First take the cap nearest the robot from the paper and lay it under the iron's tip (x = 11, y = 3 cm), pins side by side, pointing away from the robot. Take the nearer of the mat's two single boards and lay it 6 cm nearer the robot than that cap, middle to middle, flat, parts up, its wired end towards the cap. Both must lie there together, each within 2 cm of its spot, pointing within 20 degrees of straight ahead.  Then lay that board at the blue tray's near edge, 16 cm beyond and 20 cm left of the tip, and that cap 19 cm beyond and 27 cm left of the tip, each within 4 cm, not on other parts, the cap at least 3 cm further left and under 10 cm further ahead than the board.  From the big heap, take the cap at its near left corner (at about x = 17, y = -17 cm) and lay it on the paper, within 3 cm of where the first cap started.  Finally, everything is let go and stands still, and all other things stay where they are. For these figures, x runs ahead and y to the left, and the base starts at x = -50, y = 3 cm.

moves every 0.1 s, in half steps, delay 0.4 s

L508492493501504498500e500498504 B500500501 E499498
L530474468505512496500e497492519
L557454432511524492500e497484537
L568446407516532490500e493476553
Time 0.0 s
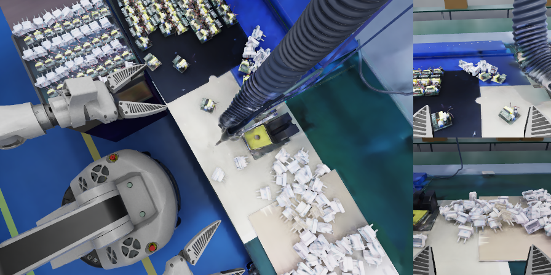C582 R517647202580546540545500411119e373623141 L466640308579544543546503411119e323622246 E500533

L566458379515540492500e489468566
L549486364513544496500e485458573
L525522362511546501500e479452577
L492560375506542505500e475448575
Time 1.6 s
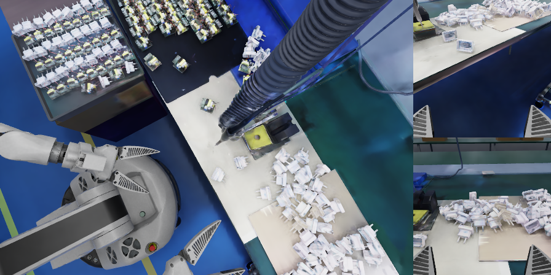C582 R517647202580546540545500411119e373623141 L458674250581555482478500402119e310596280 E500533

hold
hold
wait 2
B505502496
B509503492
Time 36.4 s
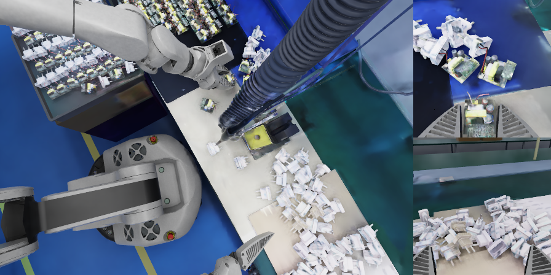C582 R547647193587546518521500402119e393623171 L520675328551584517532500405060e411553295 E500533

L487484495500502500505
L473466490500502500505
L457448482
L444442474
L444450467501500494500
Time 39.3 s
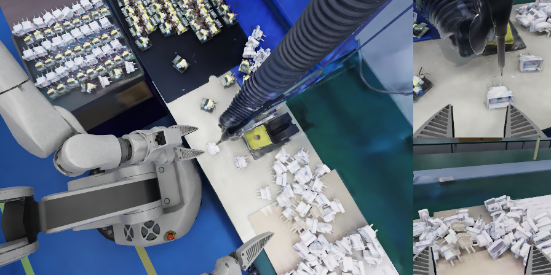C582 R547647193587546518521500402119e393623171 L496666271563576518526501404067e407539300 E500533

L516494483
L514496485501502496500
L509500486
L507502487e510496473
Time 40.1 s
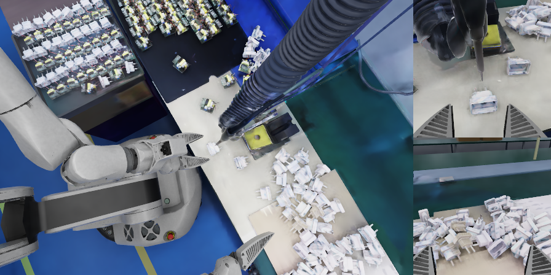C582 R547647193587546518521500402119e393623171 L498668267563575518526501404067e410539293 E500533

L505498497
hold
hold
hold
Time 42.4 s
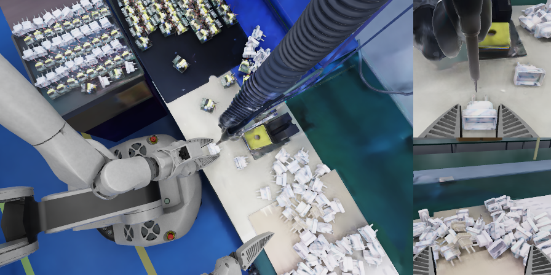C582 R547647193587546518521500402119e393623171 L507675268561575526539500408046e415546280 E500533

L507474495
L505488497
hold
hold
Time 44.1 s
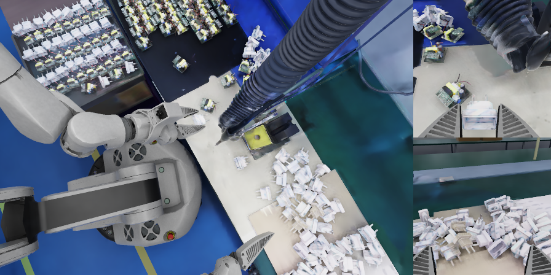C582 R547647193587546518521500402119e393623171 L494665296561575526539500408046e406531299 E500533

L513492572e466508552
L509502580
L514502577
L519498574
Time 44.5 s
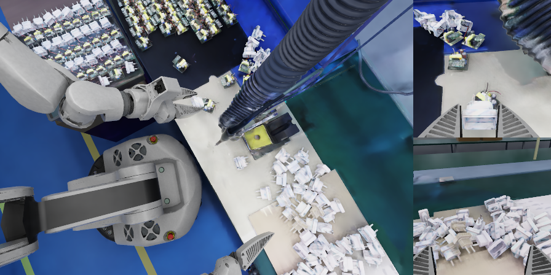C582 R547647193587546518521500402119e393623171 L495663307562575525537500407045e401530305 E500533

L523496573e482516527
L527498571e484522525
L523508575
L513506544
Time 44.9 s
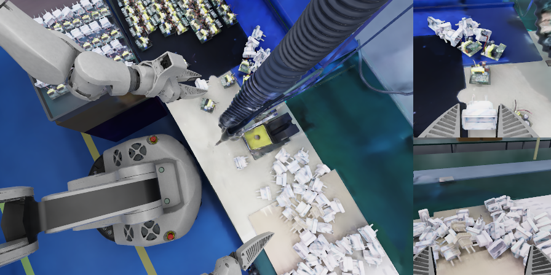C582 R547647193587546518521500402119e393623171 L499663324562575525538500407045e397532312 E500533

L521504537500498500490
L535506545
L532508550
L527518543502498502490
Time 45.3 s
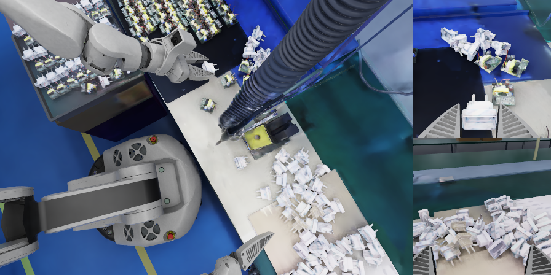C582 R547647193587546518521500402119e393623171 L503663335561575526538500408045e396535314 E500533

L525526534
L521528527e515540489
L507520514e505526497
L497526512
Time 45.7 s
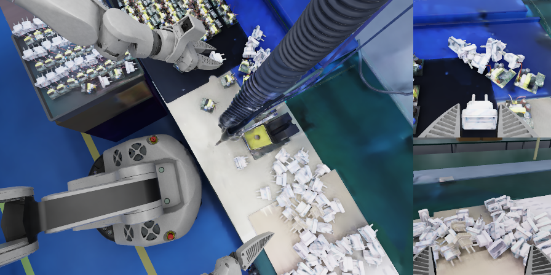C582 R547647193587546518521500402119e393623171 L510663345561574527540500408045e399539312 E500533

L500526508
L503526505
L502522502
L500516502
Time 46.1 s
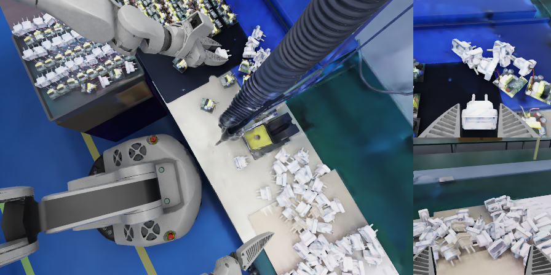C582 R547647193587546518521500402119e393623171 L513667348561574527540500408045e402545310 E500533

L498514500
L498516498
L500516498
L500512498
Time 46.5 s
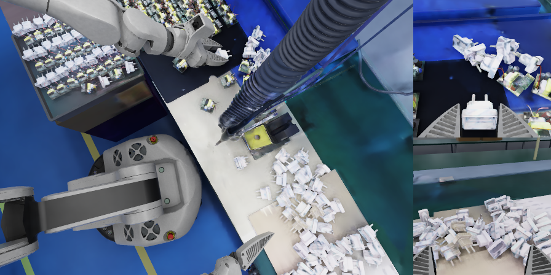C582 R547647193587546518521500402119e393623171 L514671350561574527540501408045e403548308 E500533

L498510498500500500524
L500506498500500500524
L502502498500500500515
hold
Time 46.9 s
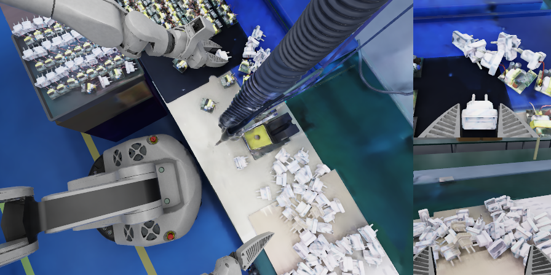C582 R547647193587546518521500402119e393623171 L514674350561575527540501408049e404550308 E500533

hold
hold
R496510518500500500492 L487488493
R492522537500502502492 L476476489
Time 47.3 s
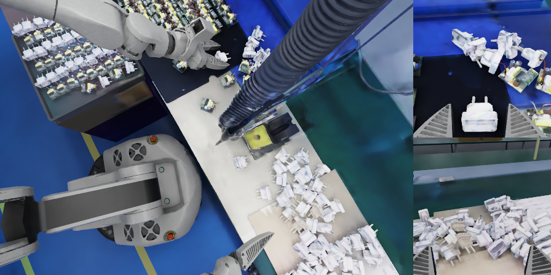C582 R547647193587546518521500402119e393623172 L514674350561575527540501408067e403550308 E500533

R488534555499502504484 L473458492
R488538563499502504484 L473450492
R491526549500500502484 L480456496
R491522549502500500484 L484460497
R492528556500502502484 L480460496
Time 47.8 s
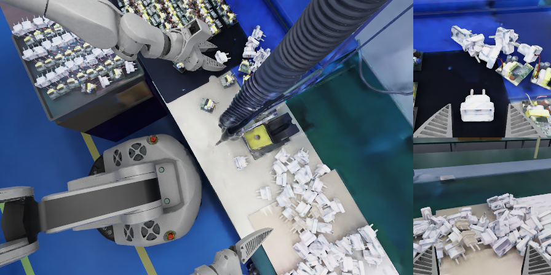C582 R546651199587547517520499402103e392623175 L510671347560575526540501408067e401546311 E500533

R489534559499502504484 L482460496
R491528559502502502484e500492516 L484460497
R492526558502502500491e502494511 L486464497
R495522540 L490468498
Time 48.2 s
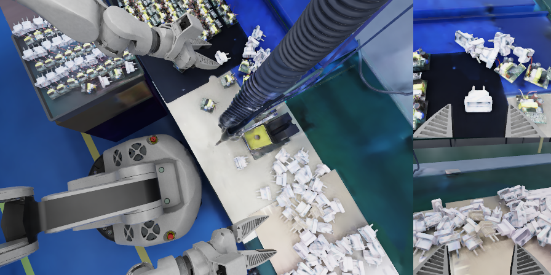C582 R544658210586549516519500402076e390622180 L505664345560575526540500408067e396538315 E500533

R496516536500500502500 L496480501e482494515
R497512534 L499492504e487502512
R498508530 L495504505
R497508524e507500495 L495504503
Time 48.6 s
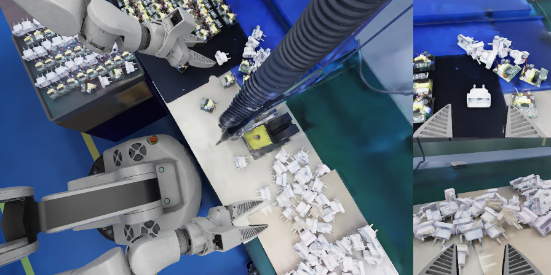C582 R542665221585550515517500402059e389620184 L502657344561575527540500408067e391533318 E500533

R499502514e509502488
R503502503
R503502507
R499502514500502500500
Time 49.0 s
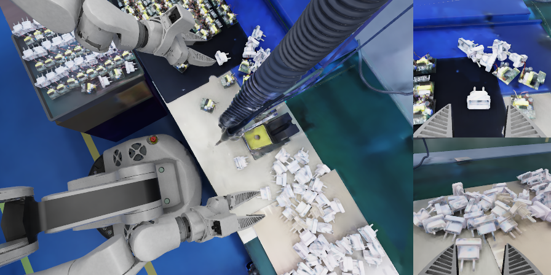C582 R540667227585551516518500402059e390619186 L502657344561575527540500408067e390532319 E500533

R499502514
R500502516e510500490
R499502512e513502486
R505498497
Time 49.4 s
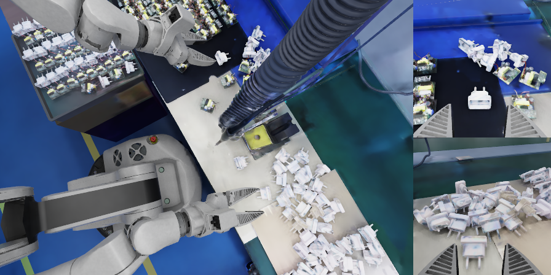C582 R540668227585551514517500401059e390619185 L502657344561575527540501408067e390532319 E500533

R504496499
R502496500
hold
hold
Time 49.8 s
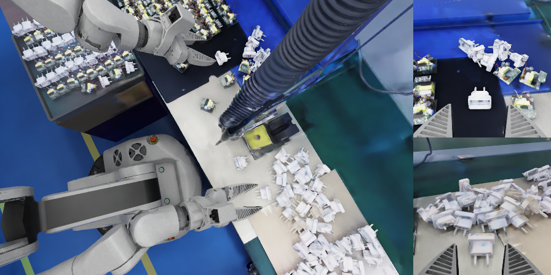C582 R540669230585551514517500401059e391619184 L502657344561575527540501408067e390532319 E500533

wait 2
R518508504
R535520508
R543522509500500502500
R545518510
R537510510502500500492
R527506508502498500492e534476501
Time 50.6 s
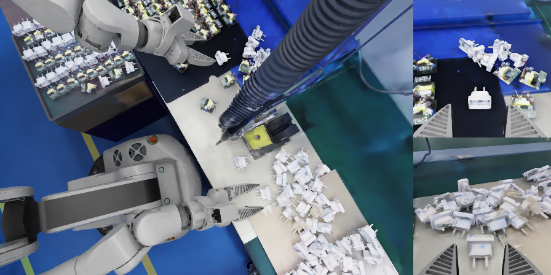C582 R543672230585551514517500401059e395617185 L502657344561575527540501408067e390532319 E500533

R515502505500498500484e519488496
R509498496498500498484
R503498497500502498484
R500500500500500500484
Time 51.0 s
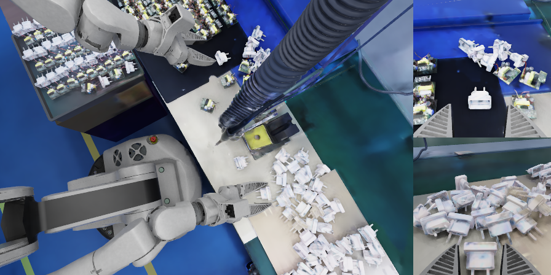C582 R550675232584552515517501401051e402611187 L502657344561575527540501408067e390532319 E500533

R498504502500500502492
R498504502500500502492
R494490501500500500492
R488480497
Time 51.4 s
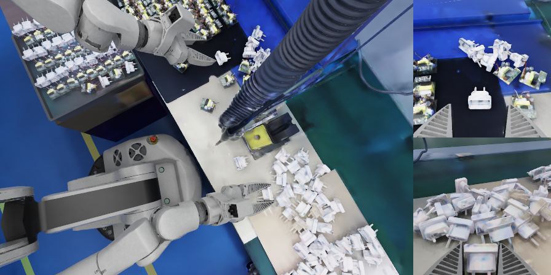C582 R551675232585551514517500401043e403610187 L502657344561575527540501408067e390532319 E500533

R481474494
R477470493
R484484497
R491502496
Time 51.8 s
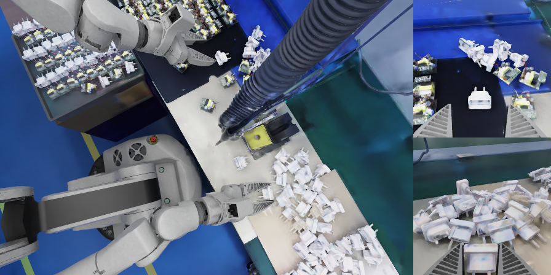C582 R550671232585551515517500401043e402612186 L502657344561575527540501408067e390532319 E500533

R495508497e500506490
R497506497
R504500493
R503496497
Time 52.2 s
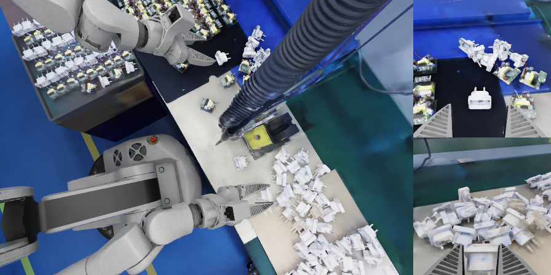C582 R548668232585551515517500401043e400614185 L502657344561575527540501408067e390532319 E500533

hold
hold
hold
hold
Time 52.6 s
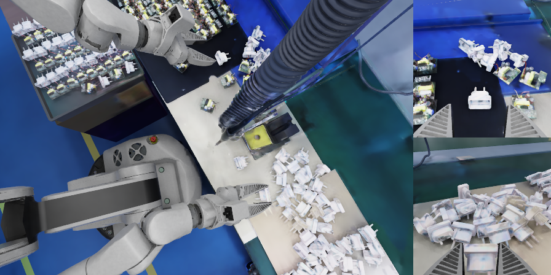C582 R547668231585551514517500401043e400615184 L502657344561575527540501408067e390532319 E500533

R486494507500492500490
R472488514500486500490
R451496516500478502490
R440498520500474502490
R432504520500470502490
R427508523500468502490
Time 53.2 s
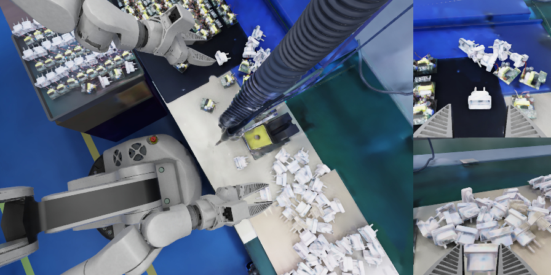C582 R544664234584551521524500403043e398618180 L502657344561575527540501408067e390532319 E500533

R456512507498480502490
R455514509498480502490
R440510524500472502490
R434512520498470502490
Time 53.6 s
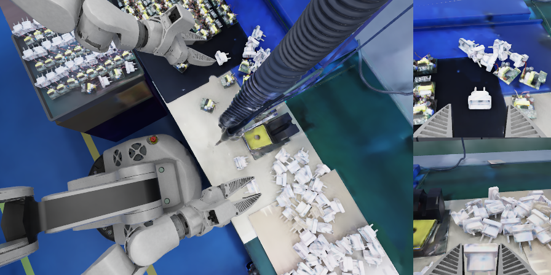C582 R533663239578550537542501409043e394623171 L502657344561575527540501408067e390532319 E500533

R439514515498472502490
R464512506498484502490
R472522504498490500490
R469528512500486500490
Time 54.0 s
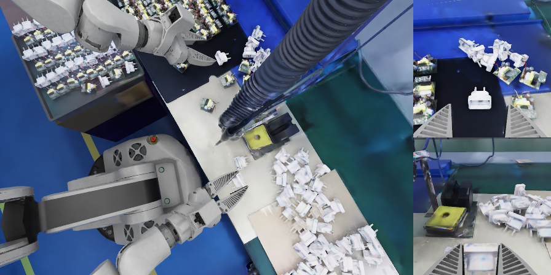C582 R522663244569551552560500420043e392626161 L502657344561575527540501408067e390532319 E500533

R474526505500488502490
R488526497
R492528500
R492528500
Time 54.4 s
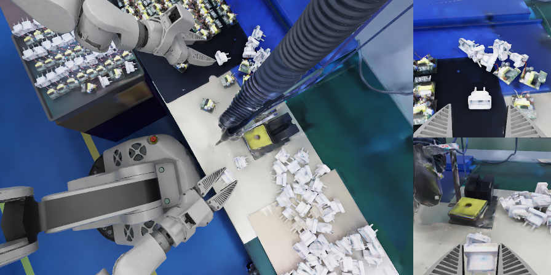C582 R516666246563551558568500426043e391627156 L502657344561575527540501408067e390532319 E500533

R492524500
R492518500
R494516501500498500490
R496518501
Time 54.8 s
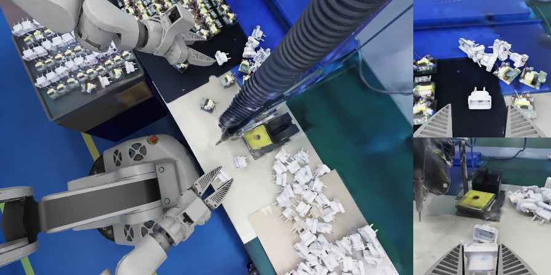C582 R515669246563551559568500427043e391627154 L502657344561575527540501408067e390532319 E500533

R496520499
R496516499
R496512499500500500521
R494510501500500500521
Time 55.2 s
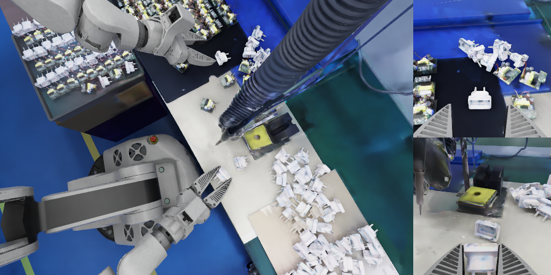C582 R515672246562551559569500428043e390627154 L502657344561575527540501408067e390532319 E500533

R494510501500498502515
R496508501
R498504500
hold
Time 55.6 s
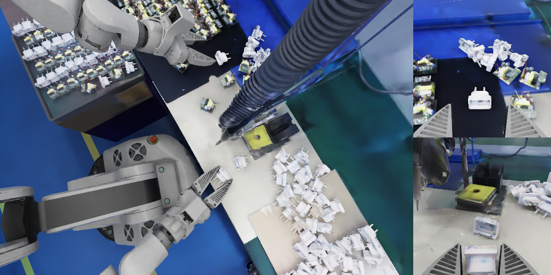C582 R515673246562551560569500428061e390627154 L502657344561575527540501408067e390532319 E500533

R498504500
hold
hold
hold
